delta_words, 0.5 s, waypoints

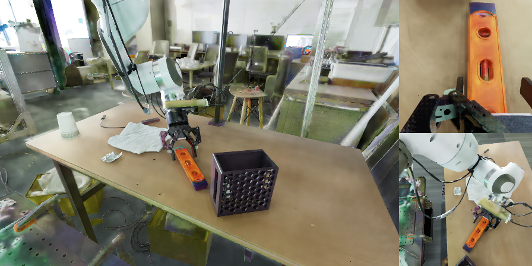R -41 377 557, 23 75 -62, -93 -3 -38, 71. Camera 401, 1 45 89, 100 -2 0

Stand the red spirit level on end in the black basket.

R right 5 down 9 away 2 tipaway 1 tipright 1 close 1
